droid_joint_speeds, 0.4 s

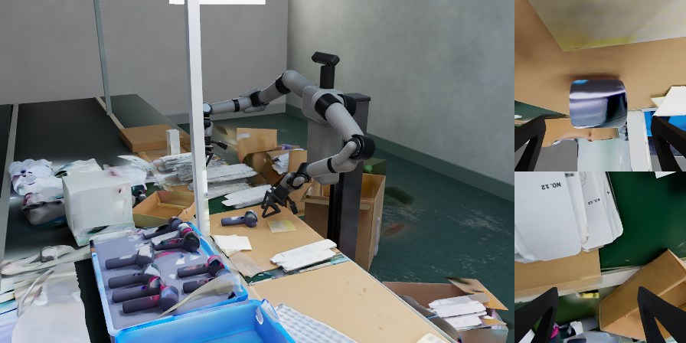R joints -33 54 -23 -88 -77 -76 -34, 455 -312 164, 12 13 -98, 2 99 13, 66. L joints -15 70 -73 -133 -128 -9 -45, 300 90 67, 62 -20 -76, 32 95 2, 88. Camera 928 1691 869, -33 -88 -34, -94 35 0

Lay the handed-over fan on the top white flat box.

[0.00, 0.00, 0.00, 0.00, 0.00, 0.00, 0.00, 0.26, 0.01, 0.02, 0.00, 0.01, -0.02, 0.03, 0.02, 0.00]
